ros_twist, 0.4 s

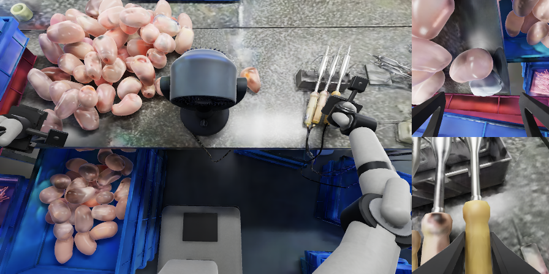R 573 -520 38, 68 -28 -68, -38 -93 0, 25. L 403 460 162, 26 32 -91, -95 26 -17, 75. Camera 201 -62 705, 33 3 -94, 2 -100 -2

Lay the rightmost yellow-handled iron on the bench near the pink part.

right_twist: {linear: {x: -0.004, y: 0.002, z: 0.077}, angular: {x: 0.01, y: 0.00, z: 0.00}}
right_gripper: {position: 0.010}
left_twist: {linear: {x: 0.000, y: 0.000, z: 0.000}, angular: {x: 0.00, y: 0.00, z: 0.00}}
left_gripper: {position: 0.076}
